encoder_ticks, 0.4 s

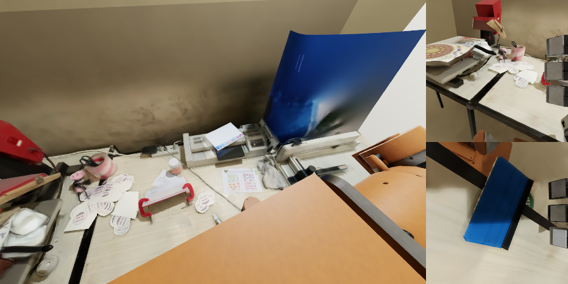R joints 102 -75 -145 -90 -66 -50 76, 68 39 37, -5 -7 -100, -63 -78 8, 92, tips -131 -39 142, -197 -143 124, -176 -175 122, -149 -200 109. L joints -31 -28 1 116 -33 71 -42, -33 318 271, 45 70 -56, 89 -27 37, 92, tips -132 47 138, -185 153 123, -160 181 122, -131 205 111. Torso joints 599. Base. Head -25 48. Camera 83 -25 783, 59 -27 -76, -42 -91 0
3203,1191,403,1020,1297,1479,2911,92,-131,-39,142,-197,-143,124,-176,-175,122,-149,-200,109,1700,1727,2058,3368,1667,2854,1575,92,-132,47,138,-185,153,123,-160,181,122,-131,205,111,599,0,0,2048,1762,2595

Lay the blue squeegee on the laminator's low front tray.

3204,1187,404,1033,1298,1473,2903,92,-131,-39,142,-196,-142,124,-175,-174,121,-149,-200,109,1700,1727,2058,3368,1667,2854,1575,92,-131,47,138,-186,153,123,-160,182,122,-132,205,111,599,0,0,2048,1761,2595
